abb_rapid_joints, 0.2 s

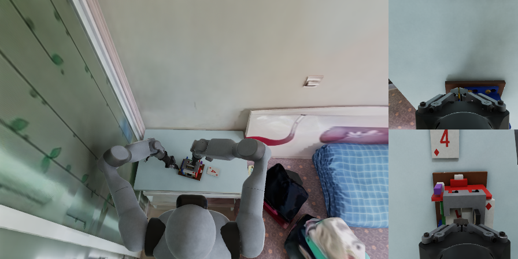R joints 45 81 -106 85 -83 33 11, 498 37 82, 7 24 -97, -97 26 0, 0. L joints -35 -58 115 -70 121 17 -48, 485 132 31, -14 -51 -85, 97 -26 -1, 3. Camera -103 -24 1396, 56 3 -83, 3 -100 -2
T_ROB_R: MoveAbsJ [44.9,80.7,-105.7,85.0,-83.3,33.3,10.8], vmax, fine, tool0;
T_ROB_R: g_MoveTo 0.0;
T_ROB_L: MoveAbsJ [-35.3,-57.7,114.9,-70.3,121.0,16.9,-48.0], vmax, fine, tool0;
T_ROB_L: g_MoveTo 3.3;

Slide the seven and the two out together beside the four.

T_ROB_R: MoveAbsJ [45.2,80.5,-105.5,86.4,-82.5,33.7,9.8], vmax, fine, tool0;
T_ROB_L: MoveAbsJ [-35.4,-57.7,114.7,-70.5,120.9,17.1,-48.0], vmax, fine, tool0;
T_ROB_L: g_MoveTo 2.8;
